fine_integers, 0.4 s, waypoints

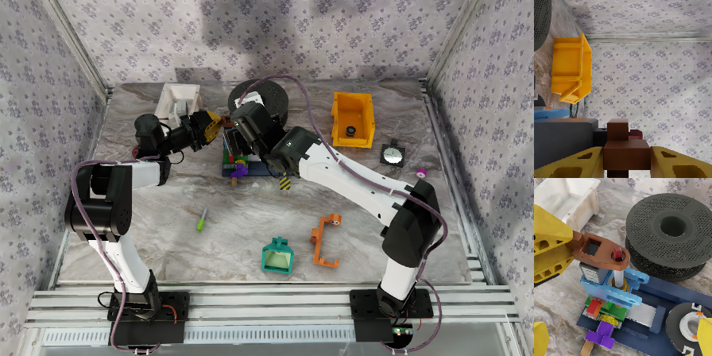R 363 41 259, 75 29 -60, 37 -93 2, 79. L 436 135 201, 50 -86 -3, 1 -3 100, 21. Camera -161 -6 947, 49 1 -87, -1 -100 -1
36319,4123,25852,-26334,-5137,-13153,7908,43568,13475,20071,15647,4163,4156,2109

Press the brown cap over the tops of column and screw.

36312,4114,25841,-26334,-5157,-13160,7958,43575,13483,19640,15644,4239,4197,908
